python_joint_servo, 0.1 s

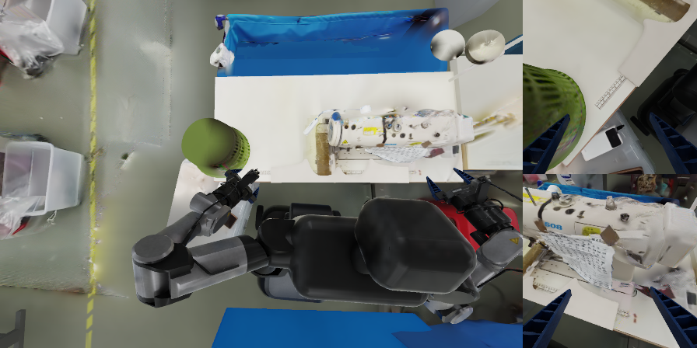R joints 34 -28 -55 -124 84 -73 39, 244 -421 237, 75 29 -59, 37 -93 1, 101. L joints -52 128 -108 -143 -99 1 -64, 179 325 170, 41 -32 -85, -69 -72 -6, 101. Camera 156 220 1113, 6 5 -100, 7 -100 -5
right.servo_j([0.594, -0.495, -0.963, -2.162, 1.471, -1.271, 0.677])
right.gripper.move(0.101)
left.servo_j([-0.906, 2.231, -1.880, -2.492, -1.736, 0.011, -1.118])
left.gripper.move(0.101)

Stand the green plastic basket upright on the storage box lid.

left.servo_j([-0.702, 2.272, -1.979, -2.441, -1.656, 0.340, -0.823])
